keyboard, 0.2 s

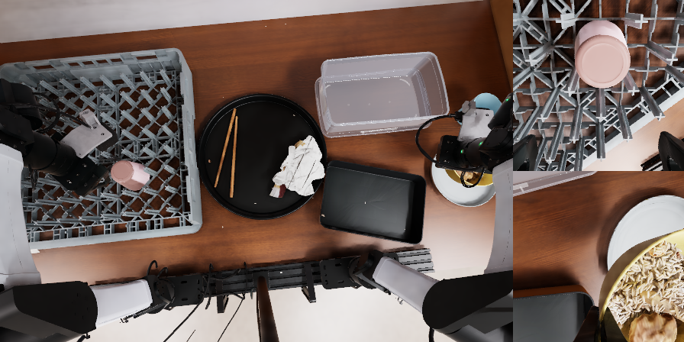R 447 617 153, 25 95 20, 96 -22 -19, 3. L -351 584 112, 0 100 -1, 78 -1 -62, 77. Camera 778, 0 98 19, 100 0 0

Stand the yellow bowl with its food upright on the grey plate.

R> d45 f12 w8 k1 e10 j1 x3
